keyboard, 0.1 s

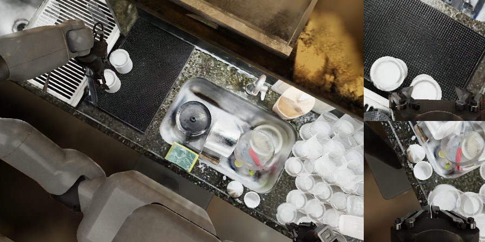R 372 934 -222, -16 98 8, 82 9 57, 5. L -289 959 324, 9 99 -8, 0 -8 -100, 88. Camera 1103, 0 99 16, 100 0 0

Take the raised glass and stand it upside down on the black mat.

R> a13 r14 w14 i2 e1 j3 x5 L> d16 r11 s8 k2 l3
